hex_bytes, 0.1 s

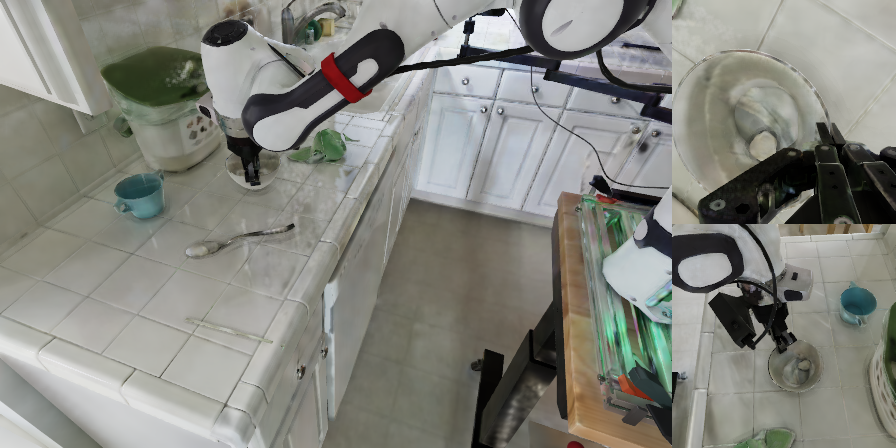R -182 482 698, -6 96 29, 18 30 -94, 4. Camera 537, 0 66 75, 100 0 0

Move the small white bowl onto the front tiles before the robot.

88184F7BF800800800FF6
